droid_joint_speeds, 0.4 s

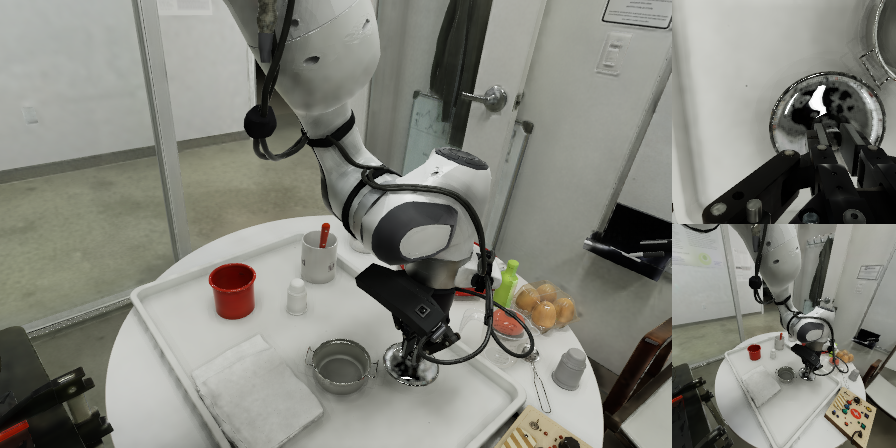R joints -5 55 -6 -97 12 150 -13, 630 -118 84, -2 3 -100, 9 100 3, 16. Camera 167 -364 606, 63 60 -50, 71 -70 5

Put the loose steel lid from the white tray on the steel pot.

[0.17, -0.14, 0.00, -0.33, 0.02, 0.19, 0.12, 1.00]
